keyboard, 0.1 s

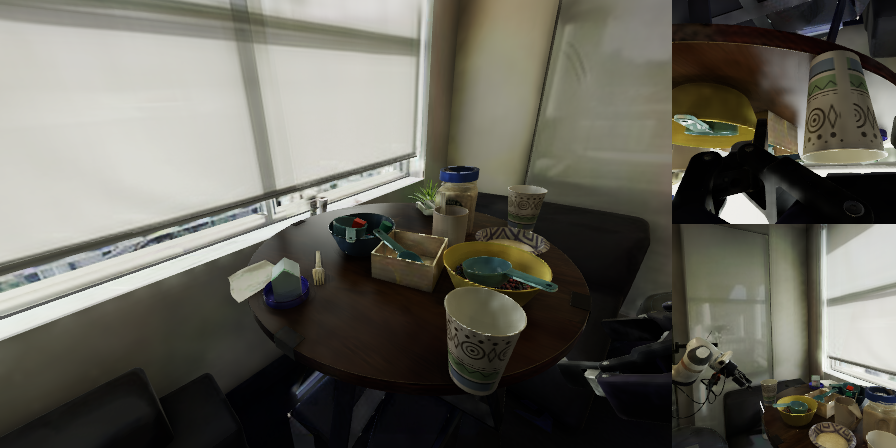R 233 242 206, -35 67 65, -87 3 -49, 88. Camera 350, -3 38 92, 100 8 0

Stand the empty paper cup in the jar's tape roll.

> a2 f2 s3
